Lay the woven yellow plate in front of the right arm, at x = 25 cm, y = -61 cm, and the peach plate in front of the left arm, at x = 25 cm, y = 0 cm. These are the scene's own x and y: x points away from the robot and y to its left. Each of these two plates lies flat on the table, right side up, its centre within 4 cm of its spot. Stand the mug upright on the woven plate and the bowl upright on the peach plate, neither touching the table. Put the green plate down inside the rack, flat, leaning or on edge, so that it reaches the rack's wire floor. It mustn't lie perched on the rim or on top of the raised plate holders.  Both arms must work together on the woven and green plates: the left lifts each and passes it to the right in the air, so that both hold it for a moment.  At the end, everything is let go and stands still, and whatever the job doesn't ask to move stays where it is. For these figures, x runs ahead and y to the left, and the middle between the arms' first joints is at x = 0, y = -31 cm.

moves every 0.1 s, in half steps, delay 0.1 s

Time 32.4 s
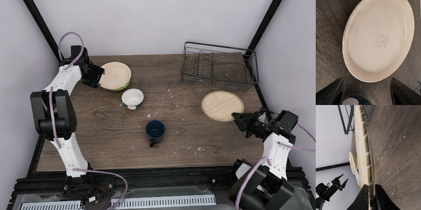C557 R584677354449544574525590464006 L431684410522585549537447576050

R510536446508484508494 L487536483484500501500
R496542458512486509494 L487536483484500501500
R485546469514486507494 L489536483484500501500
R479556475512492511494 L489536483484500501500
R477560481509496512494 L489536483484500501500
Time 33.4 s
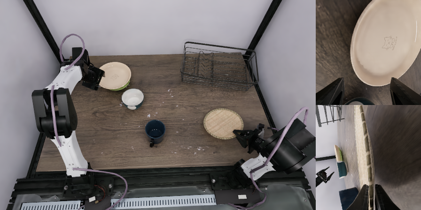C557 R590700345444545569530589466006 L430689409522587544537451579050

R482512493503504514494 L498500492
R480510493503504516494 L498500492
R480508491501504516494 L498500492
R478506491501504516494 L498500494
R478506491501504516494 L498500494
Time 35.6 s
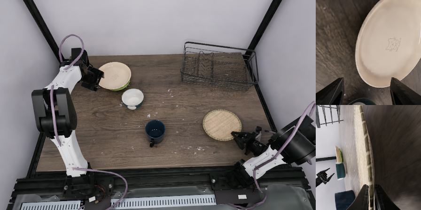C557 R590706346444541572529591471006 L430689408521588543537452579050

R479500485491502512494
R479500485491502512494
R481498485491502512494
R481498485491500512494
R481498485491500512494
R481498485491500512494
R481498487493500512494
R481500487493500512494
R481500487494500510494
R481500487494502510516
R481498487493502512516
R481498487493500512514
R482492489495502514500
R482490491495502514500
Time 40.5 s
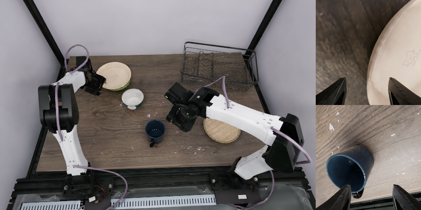C557 R518679344479597516585526454045 L429703411521588543537452579045

R479500477477500467500 L508514506
R489502475481500471500 L508512506
R501510474483500475505 L508512506
R511514474485502477505 L508508504
R511514478485502479500 L508506504
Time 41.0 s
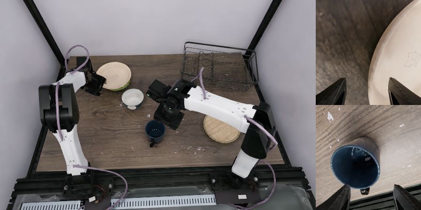C557 R509679343489599507588513455048 L429704411521588543537452580045

R507514480487502481500 L508506504
R507512480489502481500 L506506504
R511514478491502486500 L506506504
R515514479491502488500 L506506504
R519516481493502488500 L506506502
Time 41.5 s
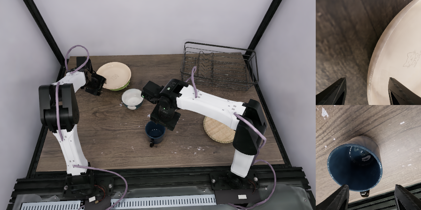C557 R507681343494600504589508455050 L429704412522587543537452579045

R521514481493502488500 L506506502
R521514481493502488500 L504504502
R521514481493502488500 L506504502
R521514481493502488500 L506504502
R521514481493502488500 L504506502
R521514483493502488500 L504504502
R519514485492502490500 L504504502
R515510489494502492500 L504506502
R512506493496502494500 L506504502
R510504494 L506504502
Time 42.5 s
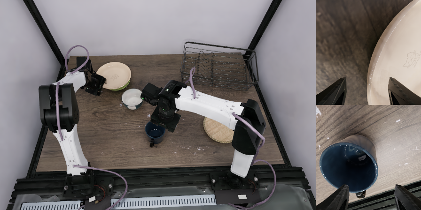C557 R508683342496600502589504455050 L429704412522587543536451579045

R508504494 L504504502
R508504494 L504504502
R508504494 L504504502
R508502494 L504504502
R508502494 L506504502
R508502496 L504504502
R506502496 L504504502
R506502496 L504502502
R506502496 L504500502
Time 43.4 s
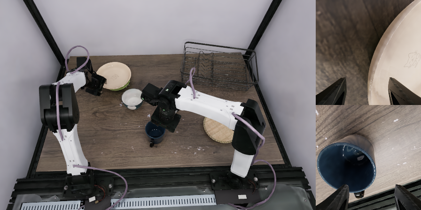C557 R509683341497600502589503454050 L429704412522587543536451580045

R506502496
R506502496
R506502496
R504502498
R504502498
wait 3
L502500500500502500460
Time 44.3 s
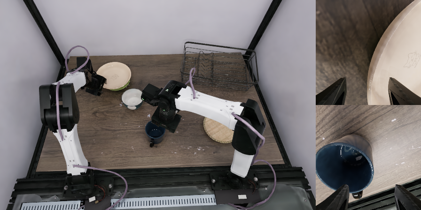C557 R509683341498600501589502454050 L429705412522587543536451580045

L502500500500502500460
L500500500500502500472
hold
hold
hold
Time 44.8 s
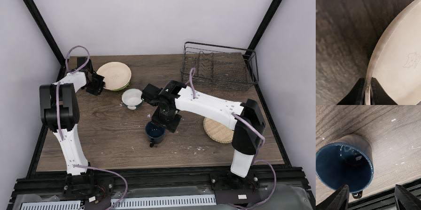C557 R509683341499600501589502454050 L430705412523587543536451580005

R498510500
R498520500
R496542498 L500488498
R492558500 L500476496
R486562505504500506492 L500448492
R479558511506500508492 L499418488
R475540515508500510495 L499412488
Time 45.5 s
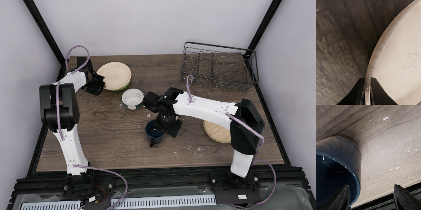C557 R512693338504600498589496454045 L430704411523588542535452581005

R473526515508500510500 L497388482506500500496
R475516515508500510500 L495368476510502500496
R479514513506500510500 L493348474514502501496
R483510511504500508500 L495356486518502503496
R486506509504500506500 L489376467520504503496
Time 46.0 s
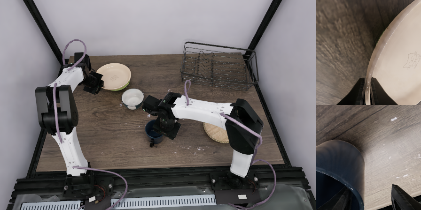C557 R511698339502600500589498454042 L430695406524590536535457583005

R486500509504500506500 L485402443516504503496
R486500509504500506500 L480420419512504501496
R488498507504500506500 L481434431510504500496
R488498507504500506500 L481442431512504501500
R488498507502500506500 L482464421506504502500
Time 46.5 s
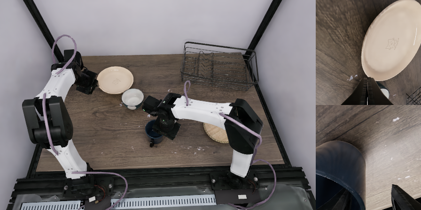C557 R511699339501600500589499454042 L429681397524588542536452580000

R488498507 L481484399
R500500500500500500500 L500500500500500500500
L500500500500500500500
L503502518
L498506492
